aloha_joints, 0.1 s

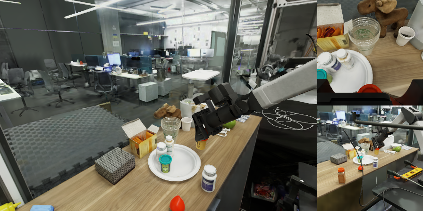R joints -10 123 82 -1 1 1, 534 -98 116, 74 -14 -66, -19 -98 -1, 47. Camera 300 416 472, 63 -69 -36, -75 -66 -2
[-0.180, 2.146, 1.437, -0.009, 0.009, 0.012, 0.64]

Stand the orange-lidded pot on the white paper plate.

[-0.142, 2.235, 1.590, -0.095, 0.012, 0.007, 0.05]
